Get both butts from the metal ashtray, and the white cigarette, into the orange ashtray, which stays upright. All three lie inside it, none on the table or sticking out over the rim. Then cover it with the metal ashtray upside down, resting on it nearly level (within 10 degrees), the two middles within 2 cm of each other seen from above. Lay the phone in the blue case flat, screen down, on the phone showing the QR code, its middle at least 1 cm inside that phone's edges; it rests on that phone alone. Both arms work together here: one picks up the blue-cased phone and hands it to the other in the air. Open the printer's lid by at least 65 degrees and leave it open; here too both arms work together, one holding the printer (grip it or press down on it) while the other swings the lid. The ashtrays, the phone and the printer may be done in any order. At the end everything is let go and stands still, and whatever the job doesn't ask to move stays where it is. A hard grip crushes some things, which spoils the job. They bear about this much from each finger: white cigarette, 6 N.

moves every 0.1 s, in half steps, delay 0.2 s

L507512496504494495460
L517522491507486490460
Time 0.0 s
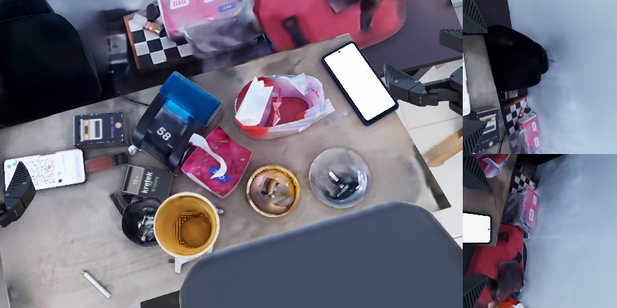C576 R574673335456559568585503553108e603658213 L411674288496558581600502504108e450659166

L540550478517472478460
L555568470523462471460e631448424
L564586452521458464460e577404387
L563592435517456463460
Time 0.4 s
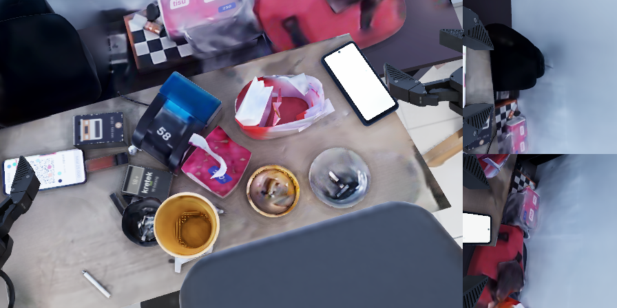C576 R574673335456559568585503553108e603658213 L415679287488549586598491518069e465657162

L567586422497464468471
L569576414479470473485e517420441
L556546408461478482494e501422446
L558540400449486483500
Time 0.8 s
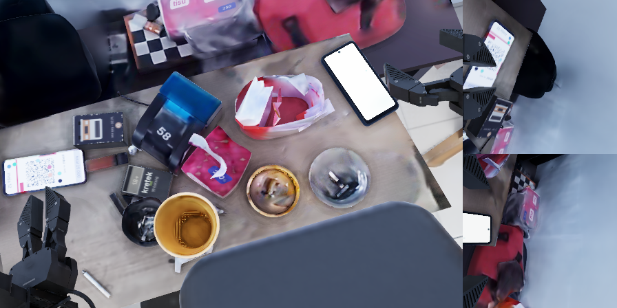C576 R574673335456559568585503553108e603658213 L426694274473549583584470545027e477640145

L551522398446488486500
L544518394446486486500e501466484
L534522412447486489500e484512504
L524530432449488489500
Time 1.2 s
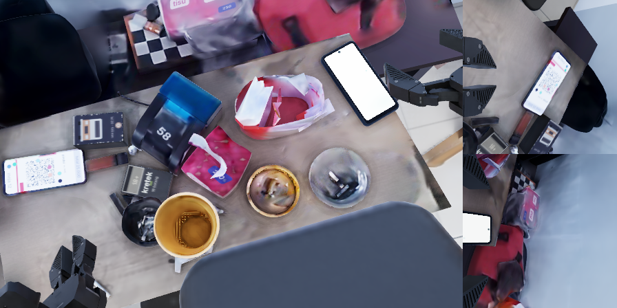C576 R574673335456559568585503553108e603658213 L436703253471578555573481565023e479630138

L510520474467492492500
L494516498480494498500e465560535
L495512503490496499500e466528515
L499506504
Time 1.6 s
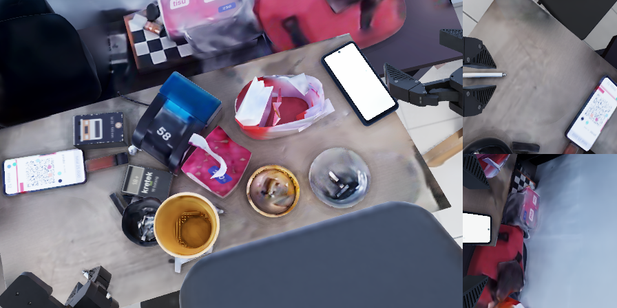C576 R574673335456559568585503553108e603658213 L442708240474593527567497574023e477637142

L501500502
hold
hold
hold
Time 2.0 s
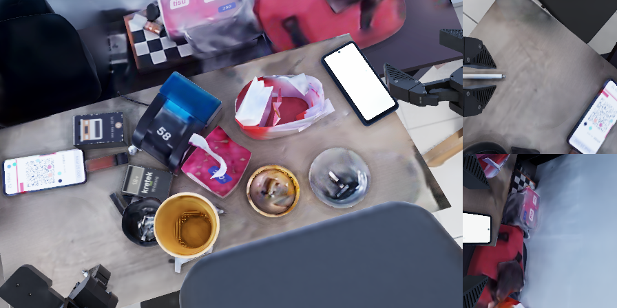C576 R574673335456559568585503553108e603658213 L441710240474594522566500575023e473641144

hold
L500506500
L500512500
L500512500e463486485
L500512500e451482481
L502514494
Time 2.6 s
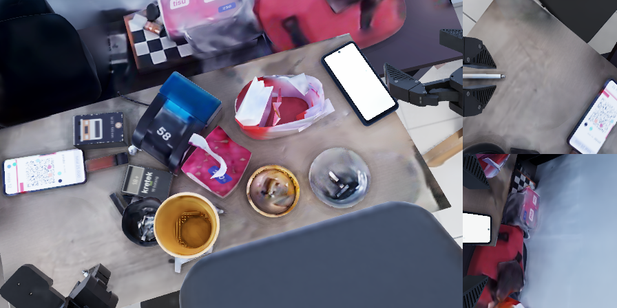C576 R574673335456559568585503553108e603658213 L441711241474594522566500575023e473641144

L502512494
L501512496e464482487
L501514496e452480486
L504514493
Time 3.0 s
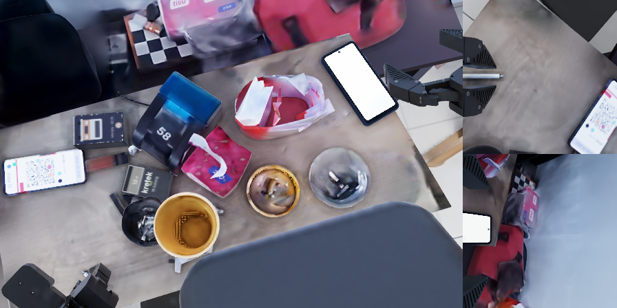C576 R574673335456559568585503553108e603658213 L440713241474594523566500575023e466639142

L504510495
L501506498e466484494
L501506498e458482494
L504508495
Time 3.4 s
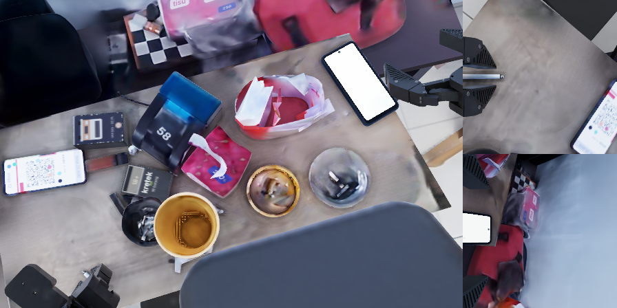C576 R574673335456559568585503553108e603658213 L440715241474594522566500575023e460637141

L504508495
L501506496
L500500500
hold
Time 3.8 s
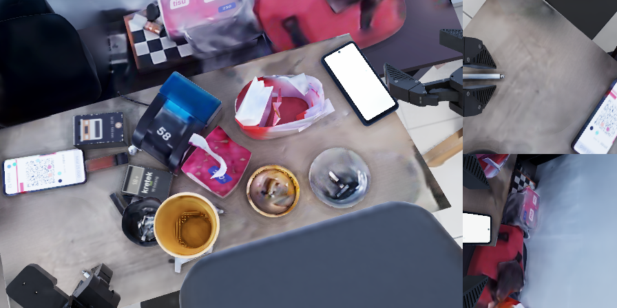C576 R574673335456559568585503553108e603658213 L440716241474594523566500575023e455636141

hold
hold
hold
L500500500500500500485
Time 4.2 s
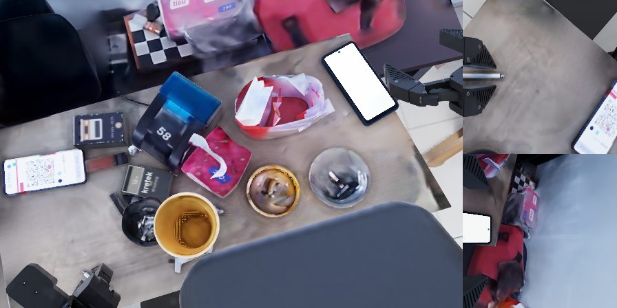C576 R574673335456559568585503553108e603658213 L441716241474594522566500575023e455636141

L500498500500500500485
L500498500500500500489
Le488494499
Le488494499
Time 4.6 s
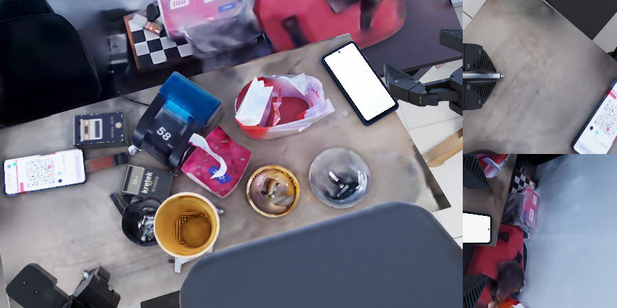C576 R574673335456559568585503553108e603658213 L441716241474594522566500575011e455636141

hold
hold
hold
hold
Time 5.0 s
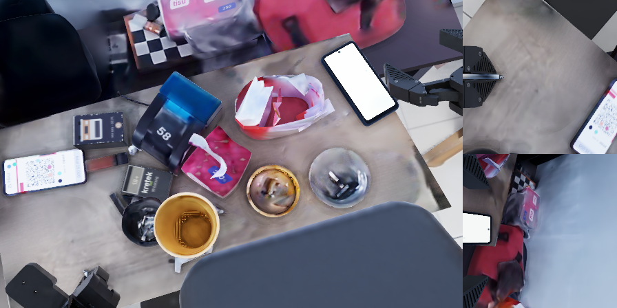C576 R574673335456559568585503553108e603658213 L440715241474594523566500575007e454636141

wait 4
L499488502502506499500
L501476504503512497500
L504450528509526492500
L511430553512536489500
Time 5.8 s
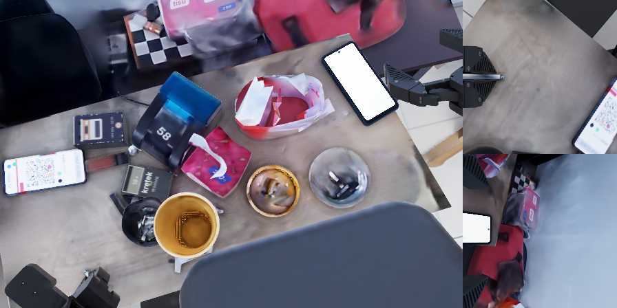C576 R574673335456559568585503553108e603658213 L441714241476594524568498574007e450635141

L511418589515540492500
L517418618515542490500
L519418633517544491500
L517420634517544491500
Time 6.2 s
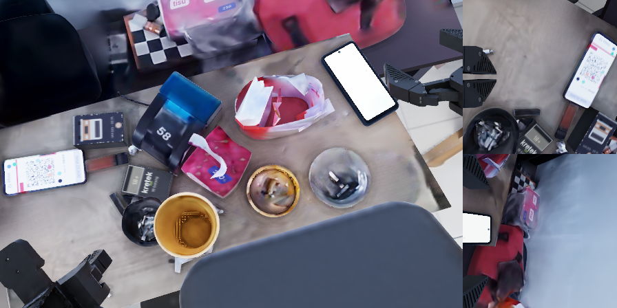C576 R574673335456559568585503553108e603658213 L447701253494594534583486554007e433633148

L527422629516544488500
L528426623516542488500
L539438607516542488500
L546446593515542490500
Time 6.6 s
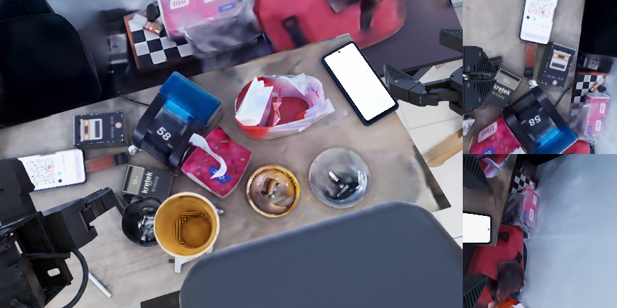C576 R574673335456559568585503553108e603658213 L454686278516589542593472523007e407634174

L560458572512542493500
L568466560512542495500
L585480537507540504500
L591490525502536513500
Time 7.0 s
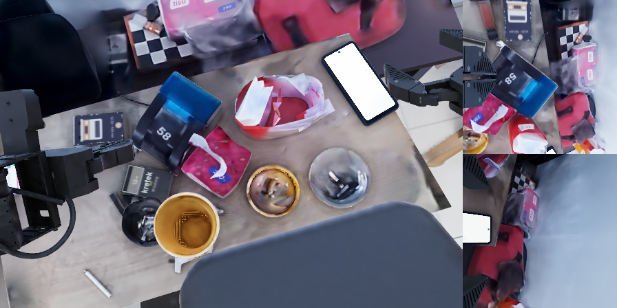C576 R574673335456559568585503553108e603658213 L465677294536584541593464492007e398631198

L609502499501538517500
L615512486502538521500
L628526463500540521500
L633534452499538518500
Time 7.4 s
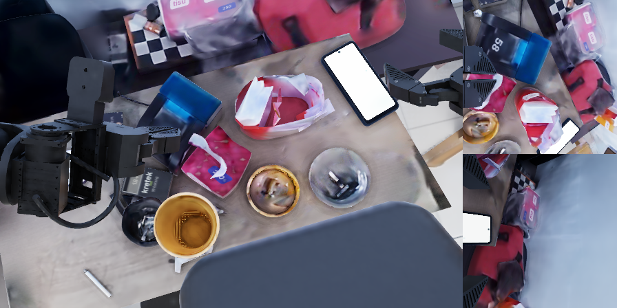C576 R574673335456559568585503553108e603658213 L484677296537587533591474468007e405639220

L631542445498538520500
L626546447498538520500e569494599
L604558458498538520500e564480594
L577568471501538523500
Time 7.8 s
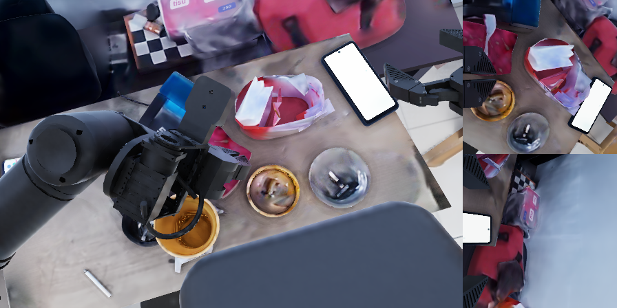C576 R574673335456559568585503553108e603658213 L506683288532592525584485448007e418645237

L549582483500536521500
L529590494498534520500e556486550
L510570503499524516500e532476541
L500544506501516511500
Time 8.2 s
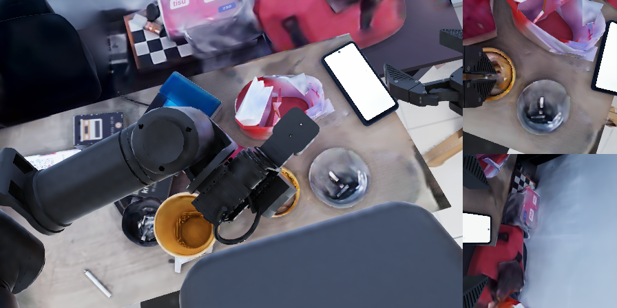C576 R574673335456559568585503553108e603658213 L525699281524596515566496425007e433643253

L496522505500508506500
L499506502
hold
hold
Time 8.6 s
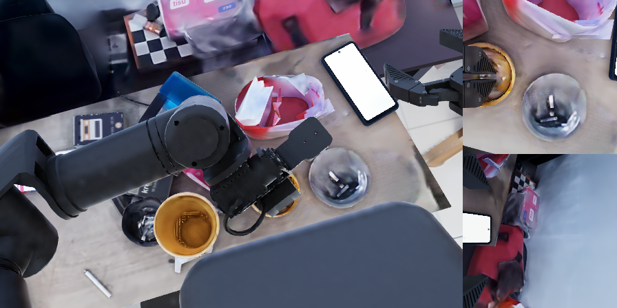C576 R574673335456559568585503553108e603658213 L526707281518597513559499419007e437641258

hold
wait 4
L488490507497492497516
L477480516493484494516
L449458539485466487512
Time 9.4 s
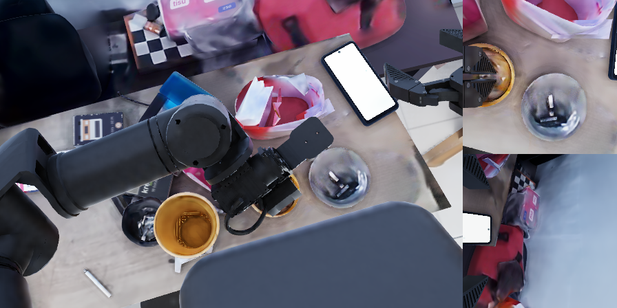C576 R574673335456559568585503553108e603658213 L525707281518598512559499419008e436640258

L431440551478452483505e422460481
L414430566476444483500e416454475
L412430564476444483500
L411438553474442482500
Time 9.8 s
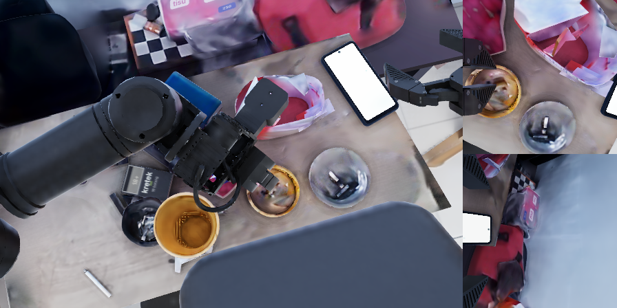C576 R574673335456559568585503553108e603658213 L515698287525597504577482438021e425635254

L413446541474442482500
L415464521475444484500
L416476502477446487500
L422490475484454497500
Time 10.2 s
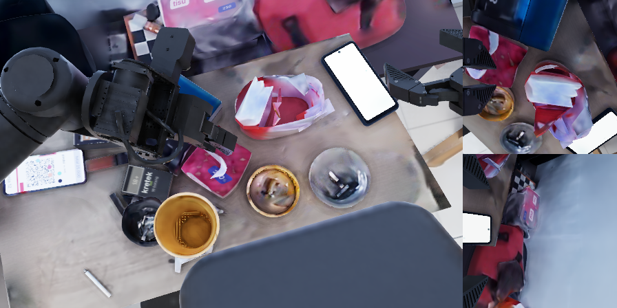C576 R574673335456559568585503553108e603658213 L500687295537593498589464473022e412629247

L425498463491462508500
L433506443496468513500
L432514434499470516500
L436522419499472518500
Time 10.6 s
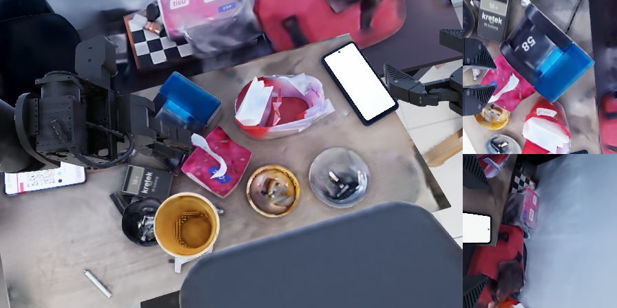C576 R574673335456559568585503553108e603658213 L481684292538593502592462513022e399624228

L437528410499470518500
L440534401499470518500
L442540393497472518500
L445542388495472517500
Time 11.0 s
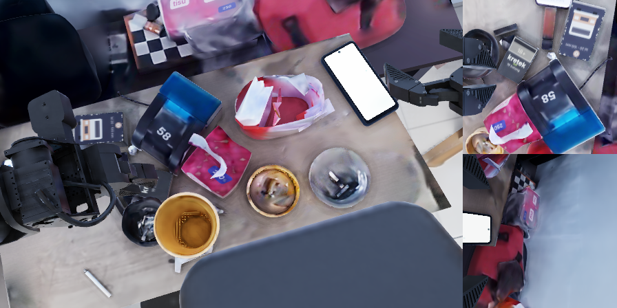C576 R574673335456559568585503553108e603658213 L466689278523597510591475534022e392615208

L442544387495470517500
L443544387495470517500
L444544386495470517500
L456546402495470515500
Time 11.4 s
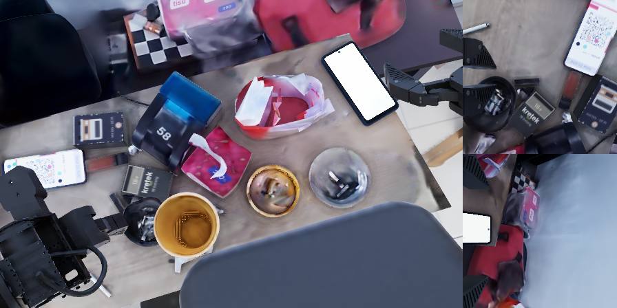C576 R574673335456559568585503553108e603658213 L452697259506599513584488553022e390602191

L467550415494472513500
L487542446493480508500
L499532468494486507500
L502514492499494504500
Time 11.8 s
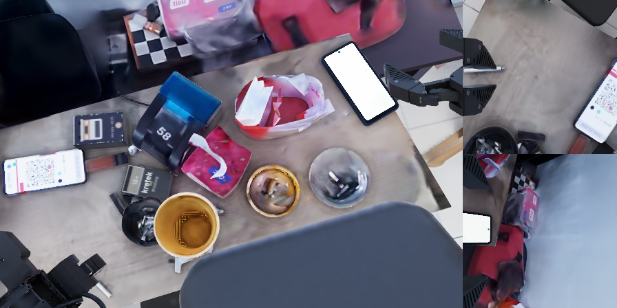C576 R574673335456559568585503553108e603658213 L442705244493599513573496568022e391597185

L502506492
hold
hold
hold
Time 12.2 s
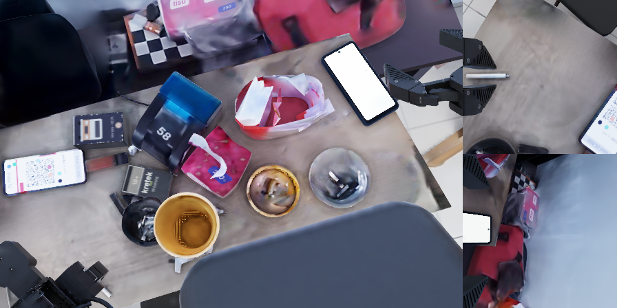C576 R574673335456559568585503553108e603658213 L442709240489599510569500572022e391602186

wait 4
L500506500501498498500
L500512500
L499522496498496499500
L501528496
L501528496
L502524499
